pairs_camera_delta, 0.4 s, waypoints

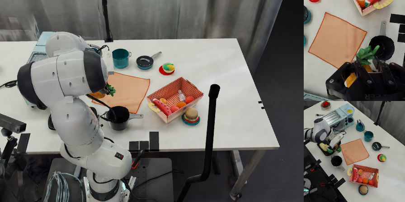R -221 -57 1321, 29 54 79, 16 79 -59, 41. Camera 1157, 0 -65 -76

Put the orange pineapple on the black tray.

position x=-150 y=+64 z=+26 rotation rx=-0.3 ry=+6.7 rz=+6.9 grip=-39
